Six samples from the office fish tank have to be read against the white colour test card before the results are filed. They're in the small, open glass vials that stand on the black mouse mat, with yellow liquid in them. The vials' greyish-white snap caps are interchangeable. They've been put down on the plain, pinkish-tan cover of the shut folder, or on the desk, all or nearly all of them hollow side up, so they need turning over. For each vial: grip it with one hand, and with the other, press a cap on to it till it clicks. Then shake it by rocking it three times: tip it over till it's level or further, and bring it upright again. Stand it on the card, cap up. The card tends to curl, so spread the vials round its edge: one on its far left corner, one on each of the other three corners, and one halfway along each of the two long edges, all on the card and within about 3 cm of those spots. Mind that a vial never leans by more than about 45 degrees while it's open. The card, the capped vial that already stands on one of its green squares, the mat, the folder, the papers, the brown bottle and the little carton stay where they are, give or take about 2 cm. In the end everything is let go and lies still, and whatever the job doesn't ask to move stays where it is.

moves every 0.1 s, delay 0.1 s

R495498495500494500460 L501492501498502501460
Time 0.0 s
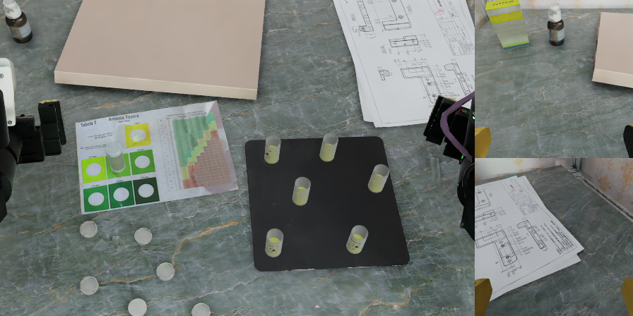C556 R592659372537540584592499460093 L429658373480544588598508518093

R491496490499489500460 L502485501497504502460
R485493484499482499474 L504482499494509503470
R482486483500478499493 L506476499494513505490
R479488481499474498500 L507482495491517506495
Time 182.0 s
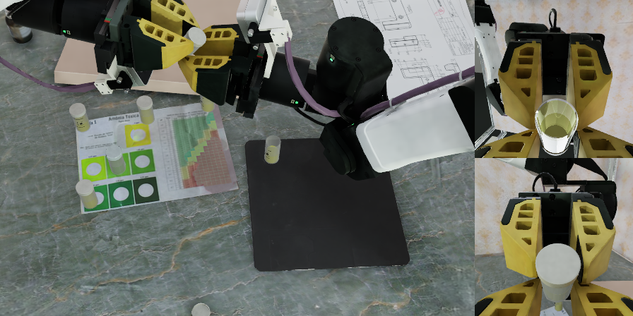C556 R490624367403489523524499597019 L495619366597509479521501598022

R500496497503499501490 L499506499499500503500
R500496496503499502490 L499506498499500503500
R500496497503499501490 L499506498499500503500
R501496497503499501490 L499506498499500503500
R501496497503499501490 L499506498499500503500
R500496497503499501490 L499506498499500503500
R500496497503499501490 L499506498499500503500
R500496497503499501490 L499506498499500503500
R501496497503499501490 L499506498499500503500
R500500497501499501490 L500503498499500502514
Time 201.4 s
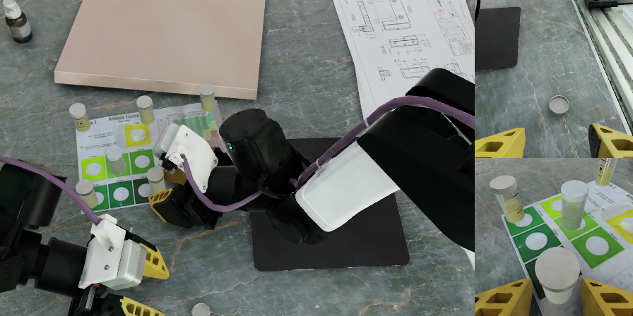C556 R479674351416547527532501595034 L486666310589546492491500400044

R502487500 L508499505503500499500
R504473500500501500507 L511500505503500499500
R507460499500501500506 L512502506503500499500
R511447498500503500500 L510503507503500499500
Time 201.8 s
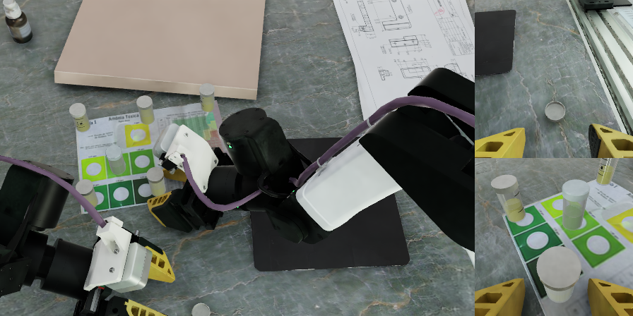C556 R479673351416548527531501595046 L488666309589545489488500401044

R516444496500506500500 L509504508503499500500
R518458495499507499500 L507503509504498500500
R530473496497510497500 L508502509504499500500
R541486497494514495500 L509503509504499500500
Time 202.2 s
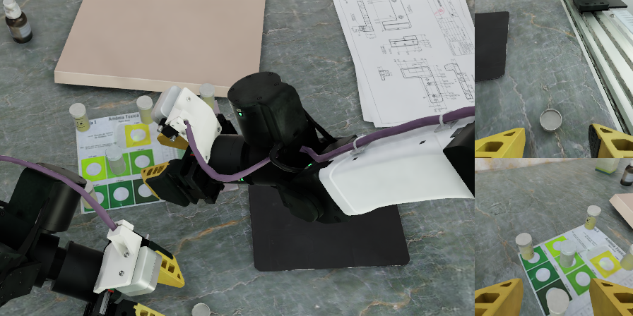C556 R480652351414541530532498595047 L491667308589544487486499401044

R540497497493513494500 L507504509504498501500
R546500503494515495500 L508503510505498500500
R551504506495515496500 L509502511505498500500
R552509505495515496500 L508503510504498500500
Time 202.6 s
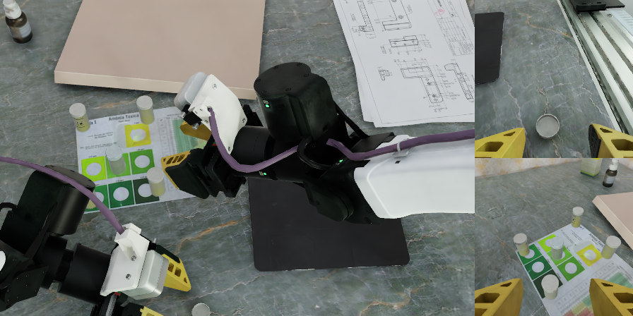C556 R488647351417542537540499592047 L492668307589544484483498401044

R552509506496515497500 L508503511504498500500
R551509506497514498500 L509502512505498500500
R548510505497513498500 L509502511505498500500
R548511506498514499500 L509502510505499501500
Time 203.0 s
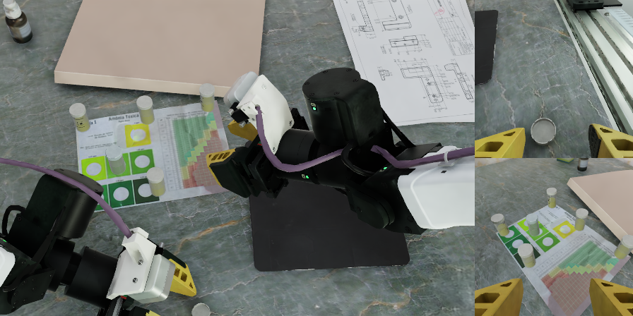C556 R502650353423545545550500586047 L494669306588544482482497402044

R545511506499513500500 L509503510504499501500
R543511505500513501500 L509504510504499501500
R536508506501512501500 L508504513504498501500
R529504505502511502500 L508503515506497500500
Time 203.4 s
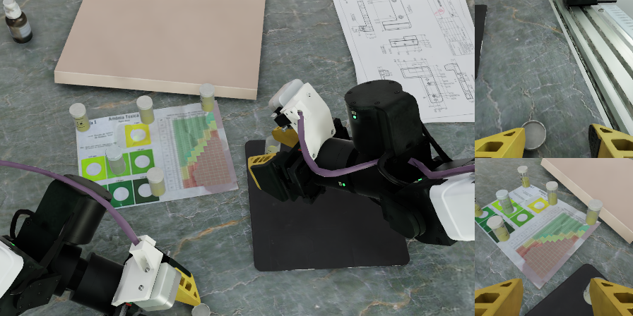C556 R515655355429548552559501580047 L495671304587545479479495402044

R524501505503510502500 L507502517506497499500
R522501504503509502500 L507502516507497499500
R520501503502509502500 L506502516506497499500
R517500503502508502500 L506500516506497499500
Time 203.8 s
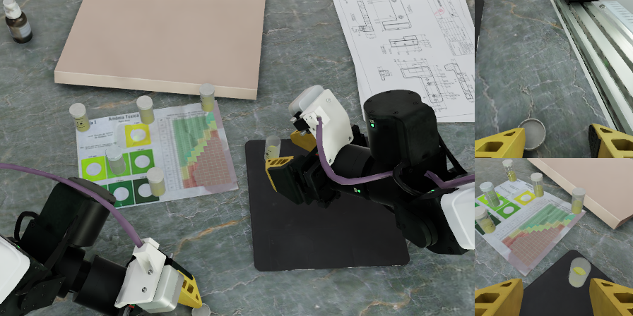C556 R520658356432548555563501577047 L495673304587545479479495402044

R516501502502508502500 L505502515506497499500
R517502502501509501500 L505503514505497500500
R518505502500510501500 L504505513505497500500
R518506502500510501500 L504506512504497501500
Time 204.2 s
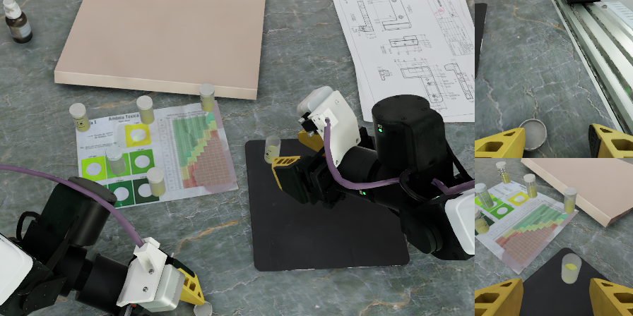C556 R522658357433546558566500575047 L496673305587544480479497402044

R516505502500509501500 L503506511504497501500
R514504501500508500500 L502506511503496502500
R512504501500507500500 L502505510503496502500
R511505500499506500500 L501505509502496503500
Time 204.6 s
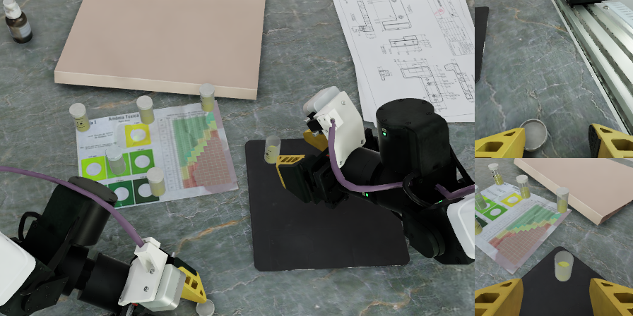C556 R524658357435545561569500573047 L496673306588543480478499402044

R511505499499506500500 L501505509502496503500
R511506498498505500500 L501505510502496503500
R509505499499504500500 L501505509502496503500
R506500500500503500500 L500505508502497503500
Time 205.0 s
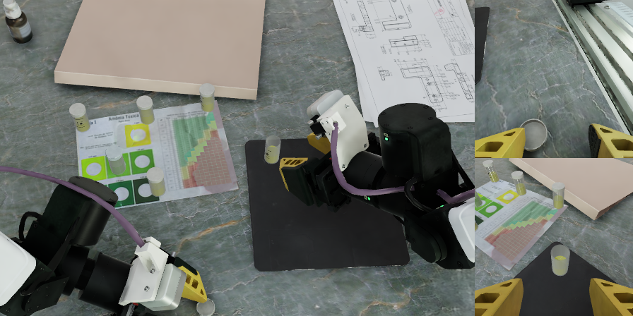C556 R525660357437546563571501571047 L497673306588543480479499402044

R502497501 L500504507501497502500
R501497500 L500504506501498502500
R500496500 L499504504
R499497500 L498504502
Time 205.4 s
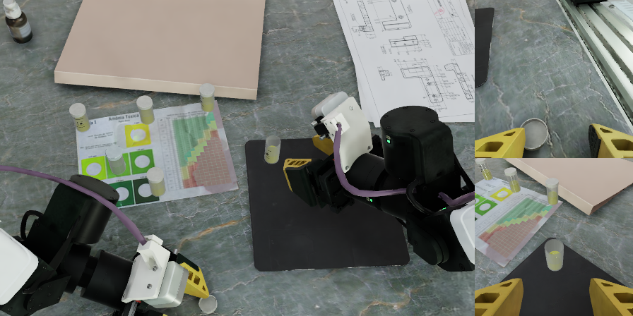C556 R527660357439546564572501569047 L497673308588543482480501402044

R499497500 L498504500
R499498500 L498504500
L498503500
L498503500
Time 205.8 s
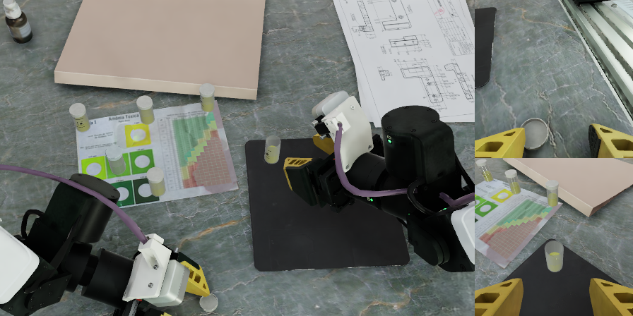C556 R527659357438546564572501569047 L497673308588543482480501402044

L498503499
L499503499
L499502499
L499502499
L498502500
L498502500
L498502500
L499502499
L499502499
L499502499
R496501504501500501500 L499500500
R492502509503500501500 L499497499
R489507512503500501500 L499494499
R488512514 L499491500
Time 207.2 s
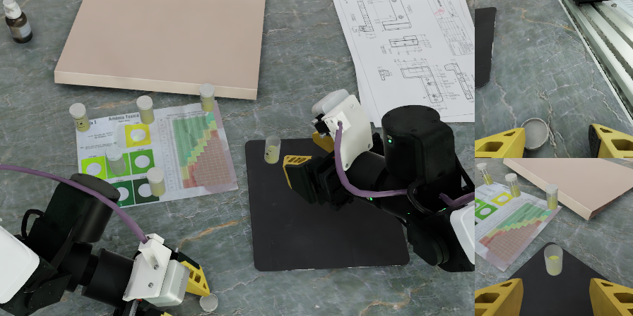C556 R526660358438545565572500569047 L497673308588544483480501402044

R485510516 L500488501
R483506517503499502500 L502486501
R482505517504499502500 L505486502
R483508516503499502500 L507486504500502497500
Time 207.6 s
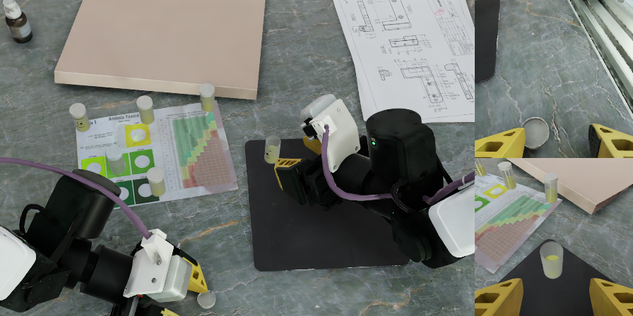C556 R524665361438546564572500569047 L497673309586548484483499402044

R484510514502499501500 L508489505501502496500
R485510512501499501500 L508491505501503495500
R487509510 L508492503501503495500
R490509508 L507494501500503495500
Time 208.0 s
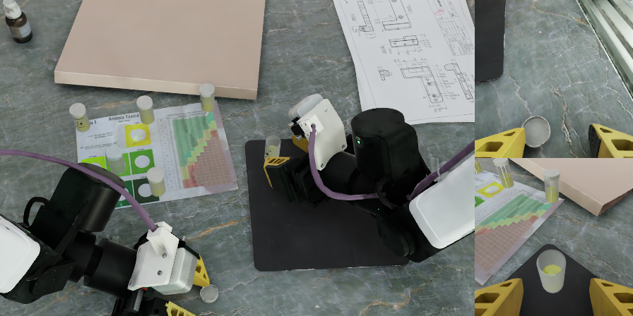C556 R521669364438545564571500570047 L498673311586549485484499401044

R493510506 L505496498500503495500
R494510505 L504499498500503495500
R494507505 L504498498500503496500
R494507504 L503500497499503496500
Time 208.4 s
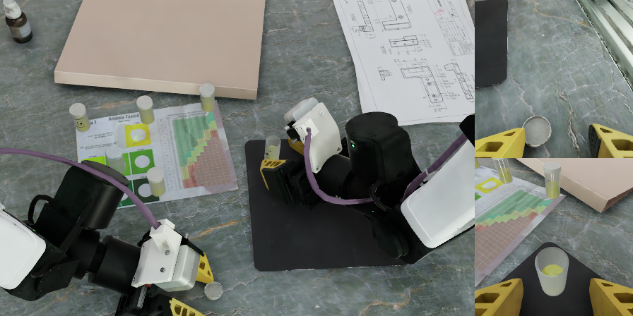C556 R520671364437545564571499570047 L499673312587548485483500401044

R494508504 L501503496499502497500
R495508504 L501503496499502497500
R495507503 L500503494498502499500
R495504503 L499503493497502500500
